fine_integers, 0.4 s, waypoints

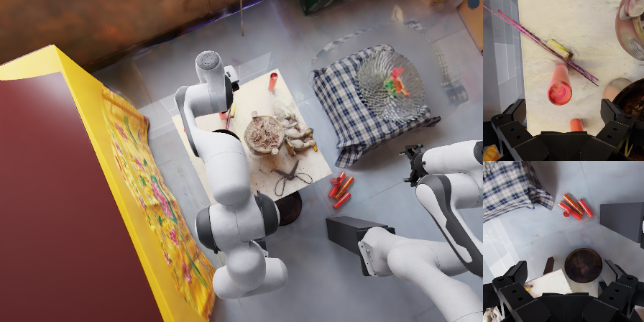R 328 -304 314, 1 2 -100, -100 3 -1, 85. L 682 367 237, -1 0 -100, -94 -35 1, 85. Camera 287 298 1285, 13 0 -99, -10 -100 -1
32753,-30375,31441,-21756,22365,173,8493,68161,36718,23687,25750,-17960,-150,8493

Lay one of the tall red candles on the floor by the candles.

32753,-30376,31440,-21756,22365,173,8492,68576,36841,19235,25750,-17983,-142,8493
